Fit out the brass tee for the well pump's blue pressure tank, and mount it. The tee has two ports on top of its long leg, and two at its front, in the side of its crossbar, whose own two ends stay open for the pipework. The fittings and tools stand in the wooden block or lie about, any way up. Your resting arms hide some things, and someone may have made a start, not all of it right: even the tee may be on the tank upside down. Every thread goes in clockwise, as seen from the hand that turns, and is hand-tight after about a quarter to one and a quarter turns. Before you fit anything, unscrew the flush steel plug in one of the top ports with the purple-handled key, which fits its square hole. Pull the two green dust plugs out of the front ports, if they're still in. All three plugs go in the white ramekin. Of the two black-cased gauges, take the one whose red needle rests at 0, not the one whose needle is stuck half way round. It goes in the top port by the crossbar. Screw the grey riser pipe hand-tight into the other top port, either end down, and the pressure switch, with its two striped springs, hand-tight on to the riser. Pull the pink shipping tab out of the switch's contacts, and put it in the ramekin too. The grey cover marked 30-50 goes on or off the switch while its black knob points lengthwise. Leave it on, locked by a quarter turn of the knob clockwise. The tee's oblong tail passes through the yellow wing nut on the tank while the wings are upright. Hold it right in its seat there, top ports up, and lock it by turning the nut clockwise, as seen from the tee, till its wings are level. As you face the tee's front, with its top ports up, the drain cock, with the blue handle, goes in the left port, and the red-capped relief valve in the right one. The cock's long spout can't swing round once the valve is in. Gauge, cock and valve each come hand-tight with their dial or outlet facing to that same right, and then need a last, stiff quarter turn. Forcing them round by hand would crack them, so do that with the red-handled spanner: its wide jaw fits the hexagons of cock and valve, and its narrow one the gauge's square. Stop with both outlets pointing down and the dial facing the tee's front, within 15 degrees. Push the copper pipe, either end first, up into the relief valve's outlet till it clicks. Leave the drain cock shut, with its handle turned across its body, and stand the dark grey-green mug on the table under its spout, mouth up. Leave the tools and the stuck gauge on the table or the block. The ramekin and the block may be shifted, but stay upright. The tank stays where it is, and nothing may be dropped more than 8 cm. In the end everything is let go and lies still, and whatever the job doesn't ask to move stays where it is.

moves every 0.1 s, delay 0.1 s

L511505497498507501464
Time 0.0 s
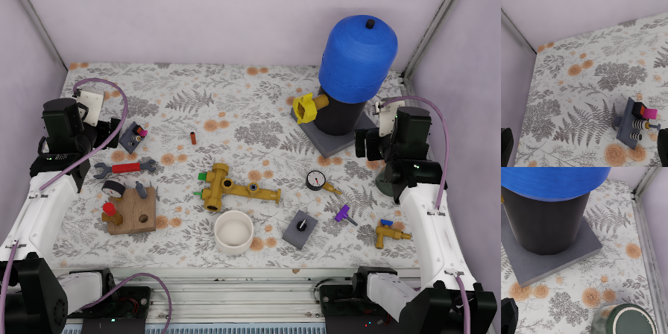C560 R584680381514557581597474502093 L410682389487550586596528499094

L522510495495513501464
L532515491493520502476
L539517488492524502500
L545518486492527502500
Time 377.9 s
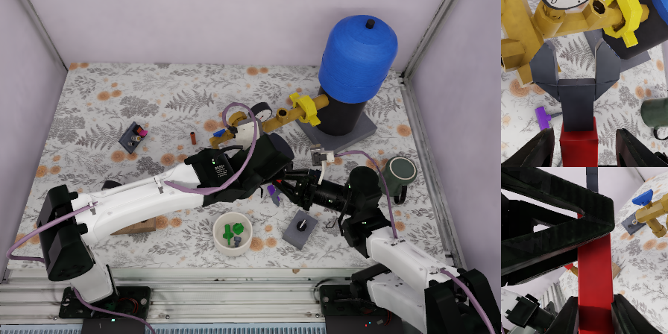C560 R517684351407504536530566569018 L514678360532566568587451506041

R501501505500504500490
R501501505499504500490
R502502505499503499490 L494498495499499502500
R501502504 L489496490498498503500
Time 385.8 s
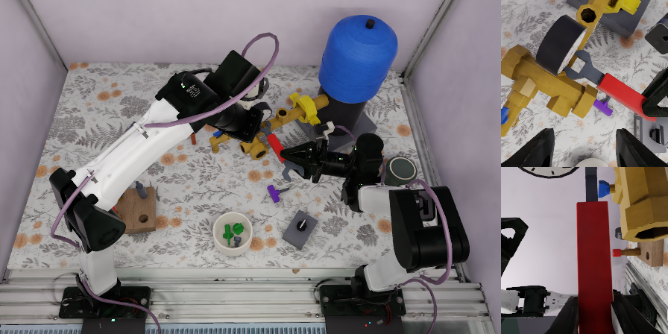C560 R522687366402501517501600500018 L504667374537583541586487450041

R501502498
R500502498
R500502498
R501502498
R500502498
R500502498
R500501498
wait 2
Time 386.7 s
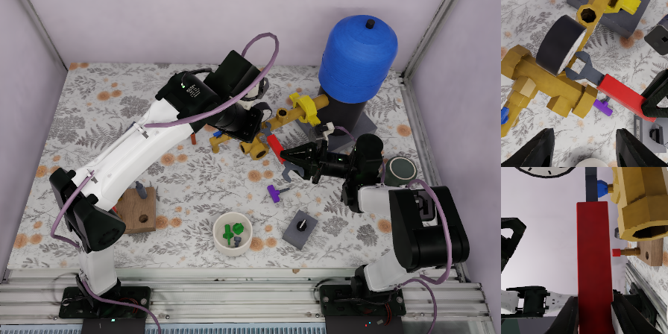C560 R522688365402502517501600499018 L504667374537583541586487450041

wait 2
R500500501
hold
R499500503
R499499503
R498499504
R498499505
R498499505
R498498505
R498497505
R498496505
R498496505
R498496505
R499495505
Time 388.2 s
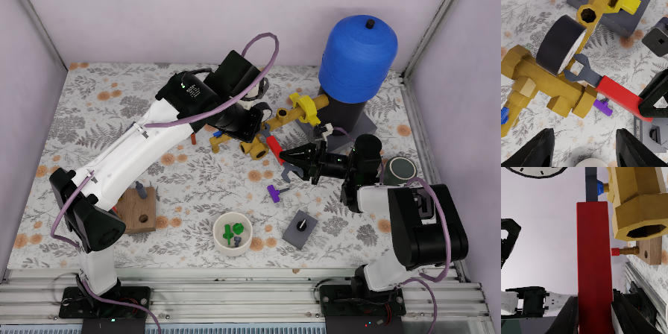C560 R521689365401502517502600498018 L504667374537583541586487450041

R499495505
R500496504
R500499502
hold
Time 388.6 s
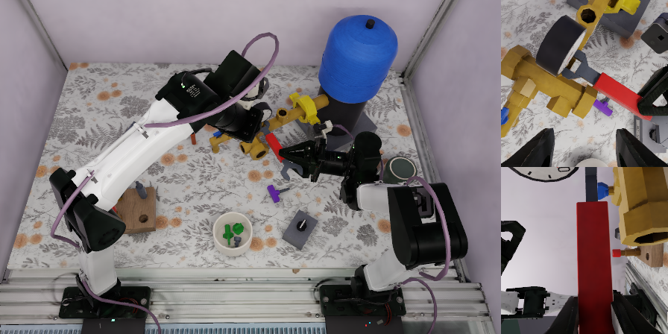C560 R521688367401502517501600500018 L504667374537583541586487450041

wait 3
R499500502
R499500503
R498500505
R497499506
R496499507
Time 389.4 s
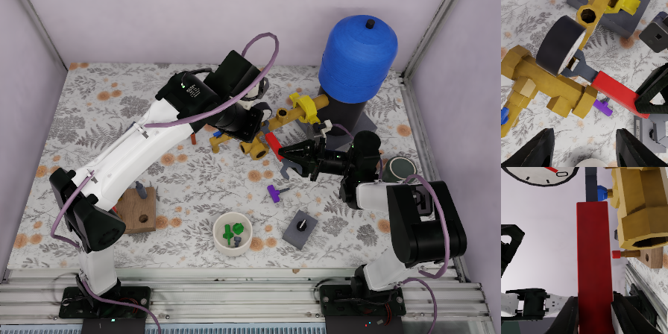C560 R521688368401502517502600499018 L504667374537583541586487450041

R496499507
R497499507
R497499506
R498499504
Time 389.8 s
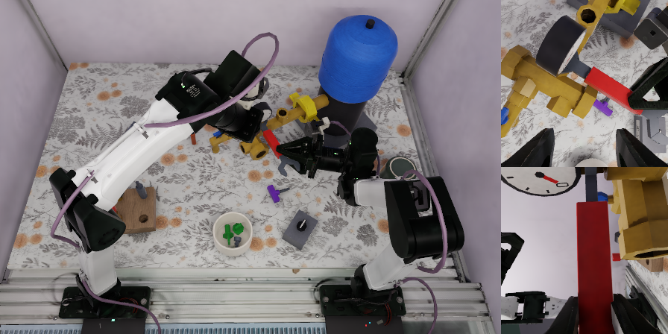C560 R520688370401502517502600499018 L504667374537583541586487450041

R499499502
hold
hold
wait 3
R497499505500508500490
